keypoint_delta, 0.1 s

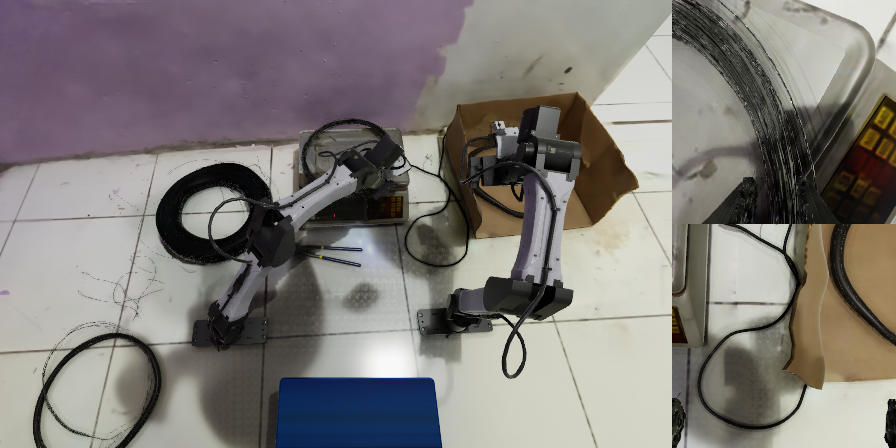R 365 681 487, -1 88 48, 100 -1 5, 94. L 132 839 582, 30 82 48, 53 28 -80, 21. Camera 992, 0 89 46, 100 0 0

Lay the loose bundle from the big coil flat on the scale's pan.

R500500500 L502504502515507477489493520
